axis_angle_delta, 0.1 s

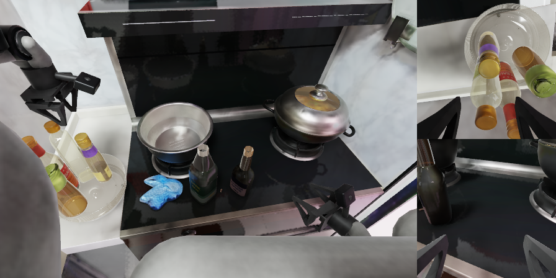R 370 -233 96, 84 52 -17, 53 -85 0, 77. L 470 413 299, 0 0 -100, -100 -3 0, 54. Base. Camera 62 60 637, 70 -1 -72, 0 -100 2

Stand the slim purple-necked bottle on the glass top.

right position: 0.0 0.0 0.0; gripper: 7.8
left position: -0.1 0.0 -0.4; rotation: -0.10 0.98 -0.15 0.5; gripper: 5.5
base: 0.0 0.0 0.0
